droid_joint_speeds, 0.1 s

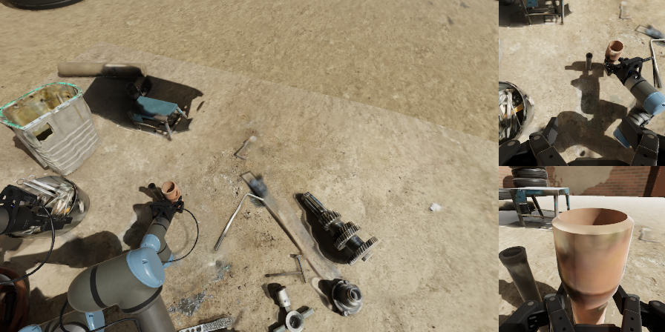R joints -46 -135 -113 42 67 11, 680 113 101, 88 29 -38, 31 -95 1, 65. L joints -46 -53 -111 -85 72 41, 373 266 428, 48 0 -88, -1 -100 -1, 87. Camera 328 -442 1171, 52 21 -83, 37 -93 0

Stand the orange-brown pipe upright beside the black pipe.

[0.00, -0.01, 0.00, 0.02, 0.00, 0.00, 0.71, 0.00, 0.00, 0.00, 0.00, 0.00, 0.00, 0.00]
